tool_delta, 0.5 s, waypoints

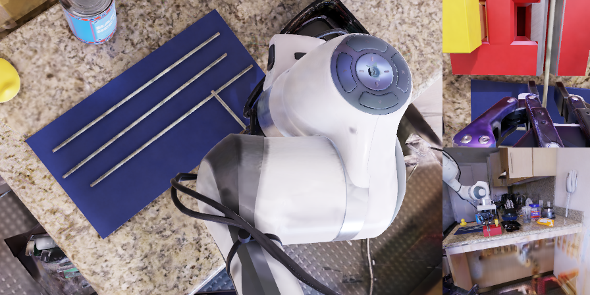R 177 653 93, 0 100 -1, -73 -1 -69, 25. Camera 708, 19 98 11, 98 -19 0

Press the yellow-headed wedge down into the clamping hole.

R499500483500500500499
